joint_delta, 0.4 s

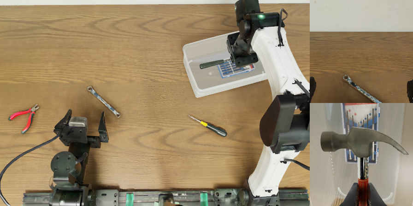R joints 5 118 106 -67 6 80, 444 -232 137, 19 -9 -98, -96 -25 -17, 9. L joints -3 2 0 -6 3 1, 244 237 162, 99 -7 -15, -7 -100 -1, 94. Camera 23 40 904, 33 -1 -95, -1 -100 0

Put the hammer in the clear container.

R497575511515503501491
